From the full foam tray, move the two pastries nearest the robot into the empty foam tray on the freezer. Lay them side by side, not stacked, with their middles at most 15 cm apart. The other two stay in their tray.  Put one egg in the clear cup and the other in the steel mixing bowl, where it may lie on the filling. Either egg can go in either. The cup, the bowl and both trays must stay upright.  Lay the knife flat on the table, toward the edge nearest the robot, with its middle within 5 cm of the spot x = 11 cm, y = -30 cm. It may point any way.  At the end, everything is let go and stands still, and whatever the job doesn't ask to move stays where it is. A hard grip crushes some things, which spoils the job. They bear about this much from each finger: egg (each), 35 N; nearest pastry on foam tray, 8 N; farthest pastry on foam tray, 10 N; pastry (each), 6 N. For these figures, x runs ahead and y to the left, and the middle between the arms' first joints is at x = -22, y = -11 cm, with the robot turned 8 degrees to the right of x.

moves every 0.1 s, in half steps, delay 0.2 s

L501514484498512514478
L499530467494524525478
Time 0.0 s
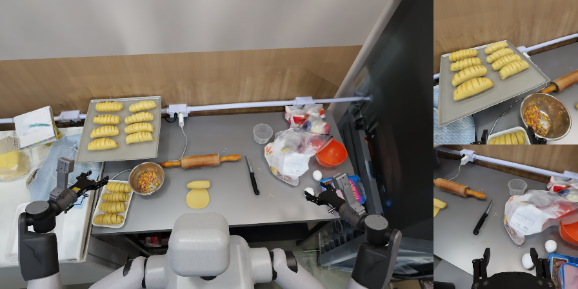C558 R596730348461558572588499548071e609741238 L383730357522557579596504471071e380727233

L499538459491526529486
L499538459491526531500e511506484
L501538460493528531500e510514488
L504534462495530530500
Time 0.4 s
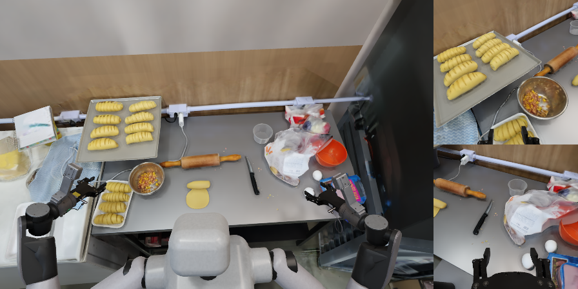C558 R596730348461558572588499548071e609741238 L383737350522567571586521453049e382725229

L501536460493528531500
L499538457491528531500
L501538458493528531500e513508484
L499538459493528531500e515510484
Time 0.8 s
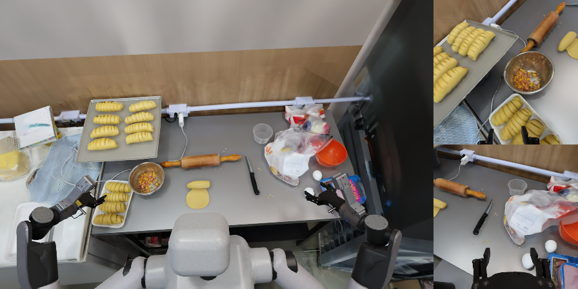C558 R596730348461558572588499548071e609741238 L383744342521574563567536435049e385726226

L502534462493528529500
L501536460493528529500
L501538458493528531500
L501538458491528531500
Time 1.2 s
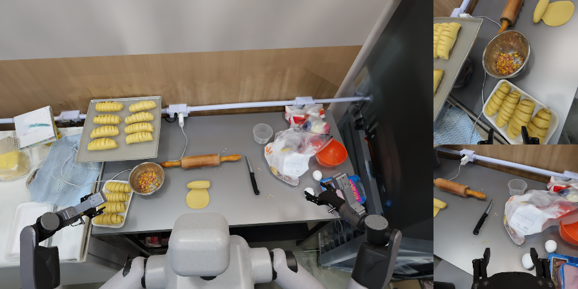C558 R596730348461558572588499548071e609741238 L382751334515581556543546422049e388726222

L503538458491528531500
L499538457491528531500
L501538458491526529500
L501536460491526529500
